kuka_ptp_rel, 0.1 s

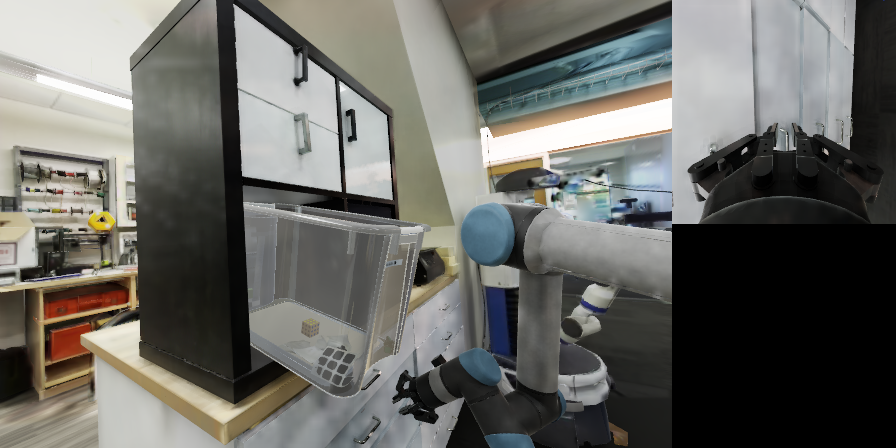R joints -211 -13 96 -225 -77 73, 705 -203 -200, 76 -20 -61, -62 3 -78, 22. Camera 398 527 281, 55 -83 4, -83 -55 -6

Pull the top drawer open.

PTP_REL {A1 0.26, A2 -0.62, A3 0.71, A4 -0.12, A5 -0.20, A6 0.17}
GRIP(22.1)
